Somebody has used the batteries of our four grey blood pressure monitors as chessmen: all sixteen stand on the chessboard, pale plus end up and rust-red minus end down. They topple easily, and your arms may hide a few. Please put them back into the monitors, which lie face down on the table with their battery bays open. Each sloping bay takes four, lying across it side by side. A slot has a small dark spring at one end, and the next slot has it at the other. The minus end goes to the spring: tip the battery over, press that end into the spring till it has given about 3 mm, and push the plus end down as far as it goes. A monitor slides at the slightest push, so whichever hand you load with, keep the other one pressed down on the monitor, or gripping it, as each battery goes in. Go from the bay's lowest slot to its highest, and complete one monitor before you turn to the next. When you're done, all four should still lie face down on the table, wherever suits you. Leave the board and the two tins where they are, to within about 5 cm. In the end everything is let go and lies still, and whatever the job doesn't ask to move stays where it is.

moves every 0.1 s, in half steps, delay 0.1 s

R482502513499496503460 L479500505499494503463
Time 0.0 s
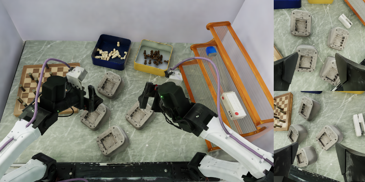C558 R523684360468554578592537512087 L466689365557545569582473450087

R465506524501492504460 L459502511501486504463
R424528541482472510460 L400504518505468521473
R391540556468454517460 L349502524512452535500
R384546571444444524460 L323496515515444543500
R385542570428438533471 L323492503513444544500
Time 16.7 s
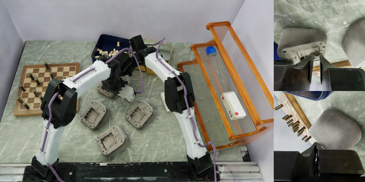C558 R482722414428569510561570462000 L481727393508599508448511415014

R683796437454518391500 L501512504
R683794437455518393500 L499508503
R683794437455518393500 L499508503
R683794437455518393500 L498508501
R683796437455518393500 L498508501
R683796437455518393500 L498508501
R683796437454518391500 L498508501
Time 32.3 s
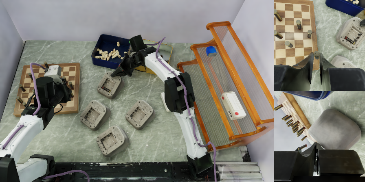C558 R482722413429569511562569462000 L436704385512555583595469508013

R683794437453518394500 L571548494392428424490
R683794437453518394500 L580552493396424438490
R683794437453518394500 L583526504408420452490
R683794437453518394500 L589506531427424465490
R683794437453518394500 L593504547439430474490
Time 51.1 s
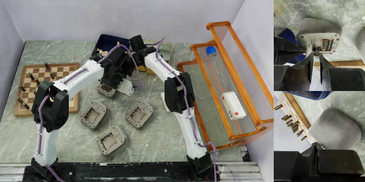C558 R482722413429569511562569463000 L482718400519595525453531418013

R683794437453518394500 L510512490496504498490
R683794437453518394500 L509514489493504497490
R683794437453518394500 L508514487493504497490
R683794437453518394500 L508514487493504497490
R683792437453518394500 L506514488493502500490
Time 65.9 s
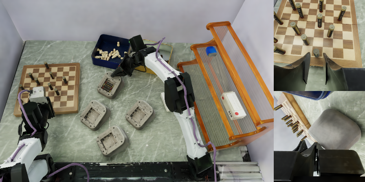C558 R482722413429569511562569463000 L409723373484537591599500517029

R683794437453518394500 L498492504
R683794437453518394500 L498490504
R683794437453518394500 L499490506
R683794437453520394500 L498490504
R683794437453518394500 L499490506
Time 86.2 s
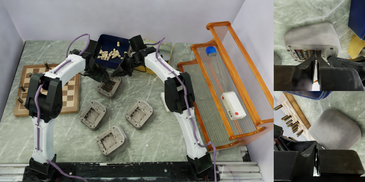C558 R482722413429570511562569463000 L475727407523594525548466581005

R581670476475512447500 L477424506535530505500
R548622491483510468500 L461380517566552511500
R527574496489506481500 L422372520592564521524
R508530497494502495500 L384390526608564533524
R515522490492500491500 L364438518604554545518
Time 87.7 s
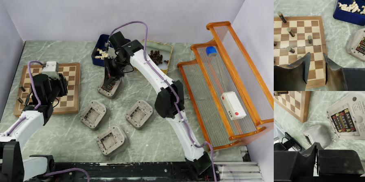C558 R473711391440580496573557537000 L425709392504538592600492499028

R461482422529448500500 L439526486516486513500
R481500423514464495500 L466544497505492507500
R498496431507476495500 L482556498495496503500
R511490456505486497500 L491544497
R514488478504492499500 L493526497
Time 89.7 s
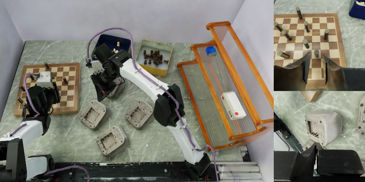C558 R469711373446583487559549564000 L416715389495533594600500506028

R498508501
R498508501
R498508501
R498506501
R498506501
R498506501
R498506501
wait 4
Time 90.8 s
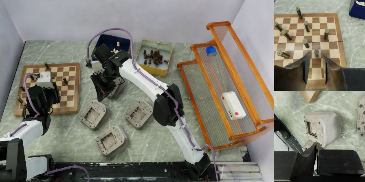C558 R469712373446583487559549564000 L416715388495533594600500506028

hold
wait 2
L499504506
L499510513
L500522517
L498528521
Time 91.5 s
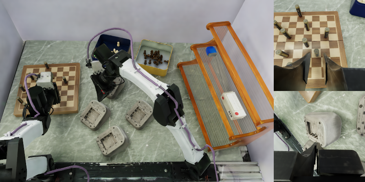C558 R469712373446583487559549564000 L416718388495535593600500506028

L498518521503500501500
L498504518
L500488517508500502500
L499482516511500502500
L499482516510500500500
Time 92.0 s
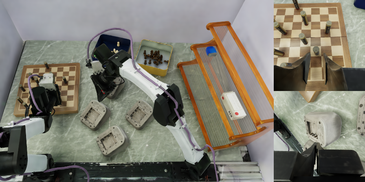C558 R469712373446583486560549564000 L416724389495539592600500506028

L500484514508500502500
L501488512507500500500
L499488513507500500500
L500488510506500501500
L501488509
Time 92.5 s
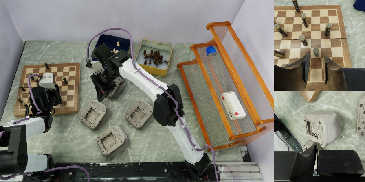C558 R469712373446583486560549564000 L416723390494537593600500506028

L500490507
L501490504
L501492504
L501494504
L501494504
L501494504
L499494503
L499494503
L499494503
L499494503
L501496502
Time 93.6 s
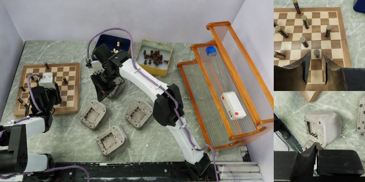C558 R469712373446583486560549564000 L416722391494536593600500506028

hold
hold
hold
L500500500500500500472
L500500500500500500472
L500500500500500500482
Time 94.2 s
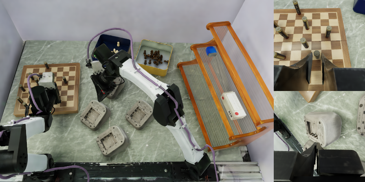C558 R469712373446583486560549564000 L415722391494536593600500506016

L500500500500500500488
L500500500500500500488
L500500500500500500488
R500502500486518497500 L499502488491500501490
R500504500475538495500 L499502477481502504490
R500512500458560492500 L499468464461514524490
R501520497446576489500 L500438454446526545490
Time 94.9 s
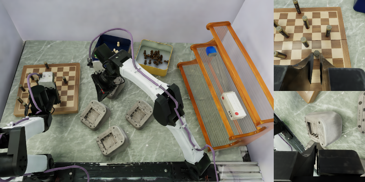C558 R469713373446583486566551555000 L415720390494539592600502506013

R496522498444582490500 L527440445438548562490
R488514501449582494500 L558474429431564569490
R484508501462568497500 L578538412422576571490
R482498505473554504500 L579566407422578571490
R483506507488536504500 L566562413430580568490
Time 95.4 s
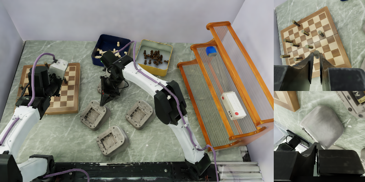C558 R471721372449584483585553504000 L424702387504556583590534473013

R488514508495522503500 L561550419441582565490
R494518509501512502500 L557540424446586562490
R497520509503506501500 L554536424449588560490
R502522511506504498500 L553534425451590556490
R504526509507504495500 L550534422454592553490
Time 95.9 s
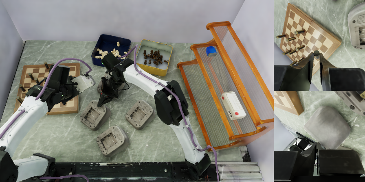C558 R468722371444581482583556490000 L439705377516579559547546425013

R515546511506504488500 L547534417455592551490
R525564512507504483500 L547532414455594548490
R549596515509506467500 L547530414459594543490
R569628516508508451500 L548530411461594539490
R601664516508508434500 L553530415468584532490
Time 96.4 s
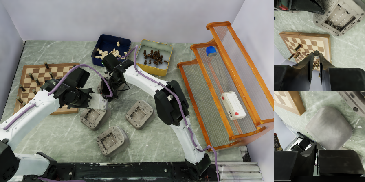C558 R467722371442579482581558490000 L451706367517592535487537408013

R630698515507508415500 L562528421474576523490
R652720512506506403500 L560538429481562515490
R672738513507504393500 L559548435484552509490
R672736513508504395500 L531566447482532510490
R670734514508504395500 L508588458477518513490
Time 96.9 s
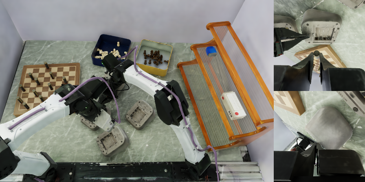C558 R467722371442579482581557490000 L465708356520595523444530423013

R670730514509504397500 L489586466476508514490
R669730512509504397500 L487576470477504513490
R669728512510504398500 L488552472482502510490
R669728512509504397500 L489540474485502506490
R670732514509504397500 L489536474483502507490
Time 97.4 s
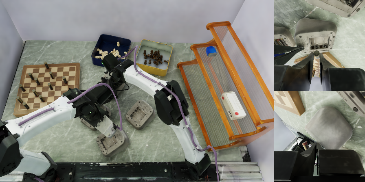C558 R467722371442579482581557490000 L465716355517597518441525423013

R670734514509504397500 L486538473483502507490
R669730512509504397500 L487538470483502507490
R670730514509504397500 L487536470483502507490
R669730512509504397500 L488532472485502506490
R669730512509504397500 L491520480489500505490
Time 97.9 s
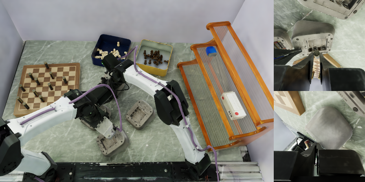C558 R467722371442579482581557490000 L464718354516598515440522423013

R669728512509504397500 L494510487492500503490
R670730514509504397500 L494502492
R669730512509504397500 L494502495
R669730512509504397500 L494500495
R669730512509504397500 L496500498
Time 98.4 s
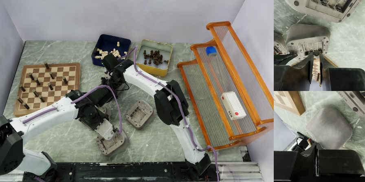C558 R467722371442579482581557490000 L464720352515598511440518422013

R669730512509504397500
R670730514509504397500
R669730512509504397500
R669730512509504397500
R670728514509504397500 L500504500499500503490
R669730512509504397500 L498510501498498504490
R669730512509504397500 L499516503
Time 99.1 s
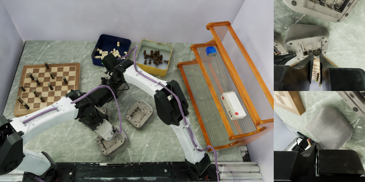C558 R467722371442579482581557490000 L464721351514599510440516422013

R669728512509504397500 L502518506498498504490
R670728514509504397500 L503520508496500505490
R670730514509504397500 L504524509496500505490
R669730512509504397500 L504524509496500505490
R669728512509504397500 L505522511498500504490
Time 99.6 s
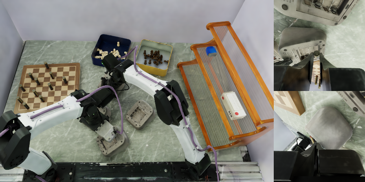C558 R467722371442579482581557490000 L463725351509599505439510421014

R670728514509504397500 L505516511
R670730514509504397500 L503514508499500503490
R670730514509504397500 L502508506
R669728512509504397500 L501504504
R669728512509504397500 L501502504
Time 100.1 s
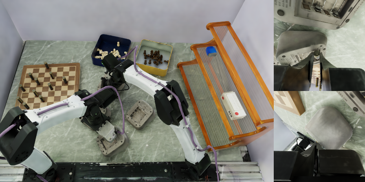C558 R467722371442579482581557490000 L464728352507600504438507422014

R670728514509504397500 L501500504
R670728514509504397500 L501500504
R670728514509504397500 L501500504
R670728514510504398500 L499500506
R670728514510504398500 L498500504
R669728512509504397500
R669732512509504397500 L499500503
R670734514509504397500 L499500503
R670730514509504397500
R670732514509504397500
R669732512509504397500
R669730512509504397500
R670730514509504397500 L498500504509498492490
R670730514509504397500 L499502506514498481490
R670730514509504397500 L491504508514498485490
R669728512509504397500 L485506510512498492490
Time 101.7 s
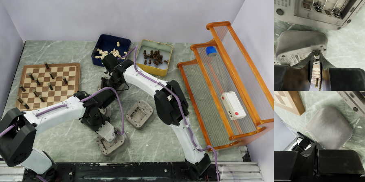C558 R467722371442579482581557490000 L463728352510599507439512422014

R670728514509504397500 L471508515509496506490
R670728514509504397500 L458508517511494516490
R670730514509504397500 L457512515513492523490
R670728514509504397500 L455516516518492529490
R670728514509504397500 L464522515519492531490
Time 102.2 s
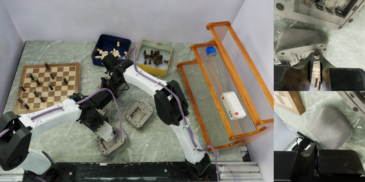C558 R467722371442579482581557490000 L463728352512599510440515421013

R669728512509504397500 L478528508518494529490
R670728514509504397500 L477524509515494526490
R670728514510504398500 L475520510512494521490
R670728514509504397500 L474514508507494514490
R670728514509504397500 L474514508506496513490
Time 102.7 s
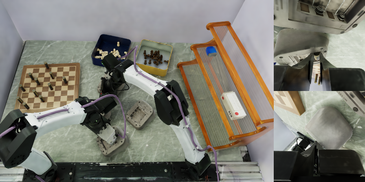C558 R467722371442579482581557490000 L463730353504599516440515421014

R670732514509504397500 L474514508506496513490
R670728514509504397500 L474514508506496513490
R670728514510504398500 L474514508506496513490
R670730514509504397500 L474514508506496513490
R669730512509504397500 L486506505505498507490
R669732512509504397500 L498498504500500500490
R670730514509504397500 L498500504500500500514
R670730514509504397500 L496500505500500500509
R670732514509504397500 L495500503500500500508
R669728512509504397500
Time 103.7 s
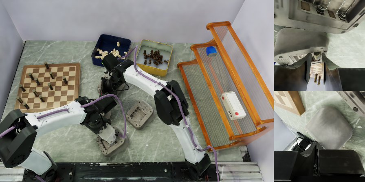C558 R467722371442579482581557490000 L462730353504599516441515421023

R670728514509504397500
R670728514509504397500
R670730514509504397500
R670728514510504398500 L498468508509502492500
R670728514509504397500 L500438517517502483500
R670728514509504397500 L500436514519502482500
R669732512509504397500 L502446511516502484500
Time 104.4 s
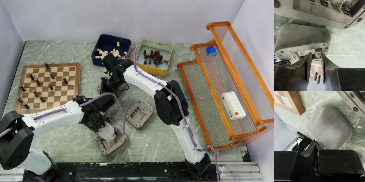C558 R467722371442579482581557490000 L462727355507598520442520421022

R670728514509504397500 L501476502507502495495
R670728514509504397500 L499500498499502503495
R670730514509504397500 L498510497496502505487
R670728514509504397500 L497518495493502507490
R670728514509504397500 L494534492488502511493
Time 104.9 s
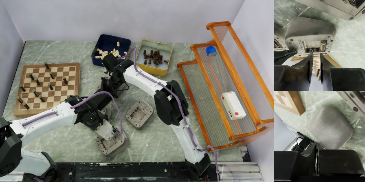C558 R467722371442579482581557490000 L462723356511596524443526422011

R670730514509504397500 L490544490484502516500
R670728514509504397500 L490548490484502516500
R670728514510504398500 L489546488484502516500
R670728514509504397500 L511534498491504504500
R669728512509504397500 L531530503496508491500
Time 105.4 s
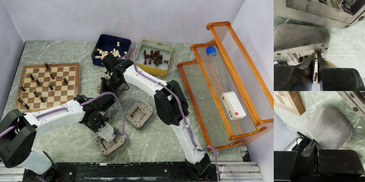C558 R467722371442579482581557490000 L460730355503599517441515420006

R669732512509504397500 L532526504495508489500
R670728514509504397500 L531526503495506489500
R670730514509504397500 L531526503495506489500
R670732514509504397500 L531526503495506489500
R670730514509504397500 L531526503495506489500
R670728514509504397500 L531526503495506489500
R670728514509504397500 L531526503495506489500
R670728514509504397500 L531526503495506489500
R670728514509504397500 L511496498498498494500
R670728514509504397500 L490466490502490499500
R670728514510504398500 L493436493514460478500
R670726514510504398500 L496406498528432456500
R670728514509504397500 L503396529539412437523
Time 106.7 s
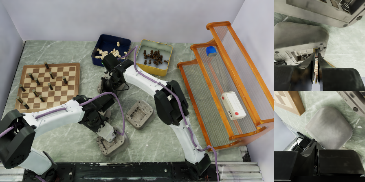C558 R467722371442579482581557490000 L460728354504598518448518417006

R669734512509504397500 L506412554540400428523
R670734514509504397500 L501446572535400427518
R670730514509504397500 L502468577529404426500
R670732514509504397500 L502468577531412422500
R670730514509504397500 L505456581537416416500
